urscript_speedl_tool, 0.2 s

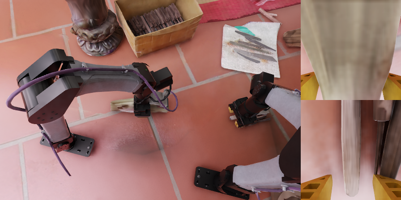R 385 690 184, 5 100 -4, 24 -5 -97, 43. L -7 679 231, 1 100 0, 1 0 -100, 66. Camera 709, 3 94 35, 100 -3 0

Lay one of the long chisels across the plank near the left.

speedl(in_tool([-0.003, 0.000, 0.004, -0.02, 0.00, 0.00]), a=5) # right
rq_move(141) # right
speedl(in_tool([0.000, 0.000, 0.002, 0.00, 0.00, 0.00]), a=5) # left
rq_move(185) # left
